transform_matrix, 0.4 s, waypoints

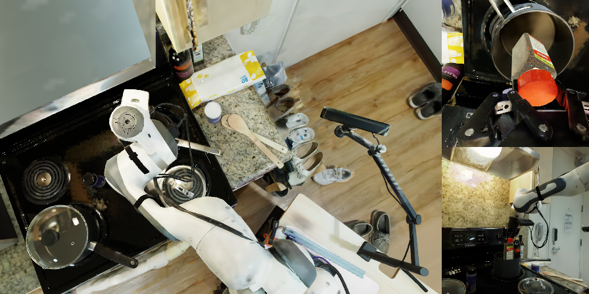R 729 -138 268, 31 -9 -95, 21 98 -2, 56. Camera 356 -84 1223, 12 -16 -98, -80 -60 0
matrix: -0.929 0.208 0.306 0.729 0.191 0.978 -0.085 -0.138 -0.317 -0.021 -0.948 0.268; gripper: 0.056

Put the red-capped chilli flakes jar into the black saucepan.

matrix: -0.921 0.210 0.328 0.731 0.199 0.978 -0.068 -0.132 -0.335 0.002 -0.942 0.223; gripper: 0.017
